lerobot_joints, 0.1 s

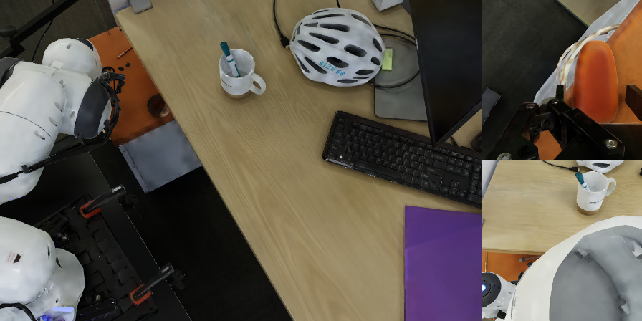R joints 44 98 16 -66 -27 169 123, 297 557 -208, -5 21 -98, 83 55 8, 70. Camera 235 -329 1167, 21 30 -93, 82 -57 0
{"j1.pos": 44.4, "j2.pos": 98.1, "j3.pos": 15.7, "j4.pos": -66.0, "j5.pos": -27.2, "j6.pos": 168.8, "j7.pos": 123.0, "grip.pos": 79}

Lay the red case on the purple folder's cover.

{"j1.pos": 44.4, "j2.pos": 98.1, "j3.pos": 15.7, "j4.pos": -66.0, "j5.pos": -27.2, "j6.pos": 168.8, "j7.pos": 123.0, "grip.pos": 75}
